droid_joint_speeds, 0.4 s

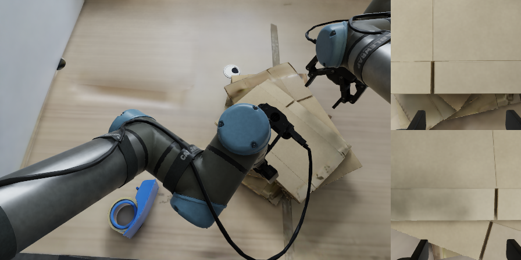R joints -76 -110 -97 -72 102 -126, 552 -241 129, -21 20 -96, 66 75 1, 87. L joints -120 -91 -128 -35 88 11, 347 -60 129, 22 -20 -96, -66 -75 0, 88. Camera 91 37 796, 43 6 -90, 12 -99 -1

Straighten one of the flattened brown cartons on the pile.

[0.03, -0.04, -0.10, 0.16, -0.03, 0.03, 0.00, -0.01, -0.14, -0.02, 0.12, 0.02, -0.01, 0.00]
